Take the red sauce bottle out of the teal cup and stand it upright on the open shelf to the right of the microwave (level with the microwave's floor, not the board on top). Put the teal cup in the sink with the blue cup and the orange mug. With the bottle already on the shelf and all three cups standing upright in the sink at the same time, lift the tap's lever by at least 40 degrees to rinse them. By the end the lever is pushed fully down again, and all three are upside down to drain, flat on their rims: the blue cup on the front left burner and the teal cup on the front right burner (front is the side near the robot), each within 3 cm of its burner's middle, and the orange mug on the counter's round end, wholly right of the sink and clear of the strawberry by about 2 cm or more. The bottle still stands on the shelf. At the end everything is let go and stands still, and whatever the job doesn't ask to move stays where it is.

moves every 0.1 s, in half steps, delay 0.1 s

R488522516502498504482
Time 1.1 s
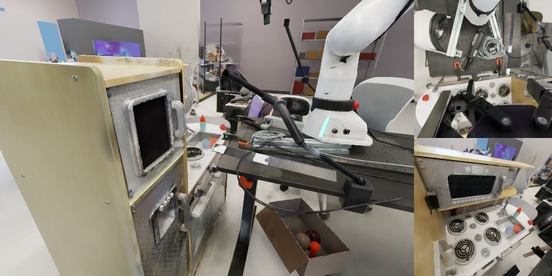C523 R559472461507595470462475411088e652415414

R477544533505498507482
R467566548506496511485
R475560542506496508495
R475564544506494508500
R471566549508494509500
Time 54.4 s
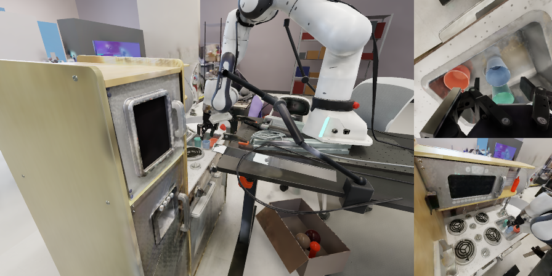C523 R502615507490599512423500436071e552457466

R484556513
R483540514503500505500
R481526513503500505500
R482518511505500507460
R484516510503500505460
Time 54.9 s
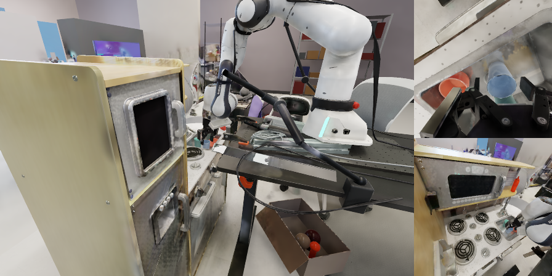C523 R502622508491599512423501436069e551464467

R488514508503500505460
R488516508503500505460
R490516505503500505460
R493514505502500504460
R497514503502500501460
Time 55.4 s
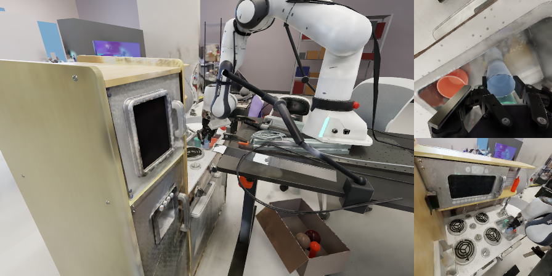C523 R500622509489599513423500436049e551464467

R499514502
R499514502
R500514500
R500514500
R500498500
R500482500
R500442500493504502490
R501404498486510507490
R502378494478516507490
R513366488471518506490
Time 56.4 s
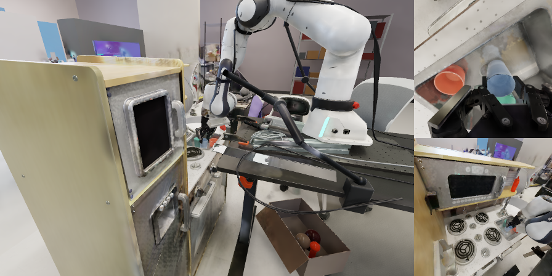C523 R497618509485598511421495439049e553462470

R518384473463520503490
R520408459458522503490
R517434446455524503490
R514452441452524504490
R511464441452524501490
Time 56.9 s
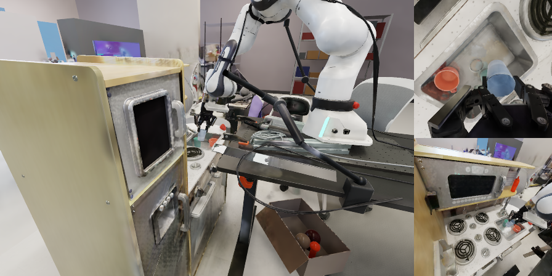C523 R495603507479597491413477456049e570452481

R507468443452524501490
R501476443450524499490
R496482444449522498490
R490486447449522498490
R488488450447522497490
